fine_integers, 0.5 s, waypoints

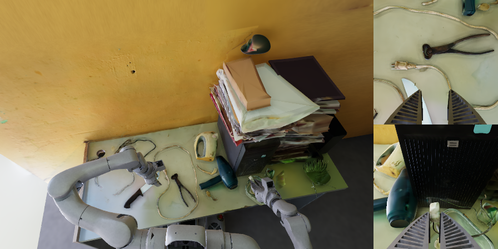R 367 -370 146, 69 17 -71, 26 -96 2, 17. L 364 181 122, 11 -19 -98, -90 -44 -2, 47. Camera -102 -7 1374, 57 2 -82, 4 -100 0
36723,-37035,14608,-27986,-3830,-11642,1707,36392,18118,12232,25646,-16045,2936,4726

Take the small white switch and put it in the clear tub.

35813,-42843,12026,-28525,-655,-10961,0,31160,31568,6928,29753,-10670,-1255,5018
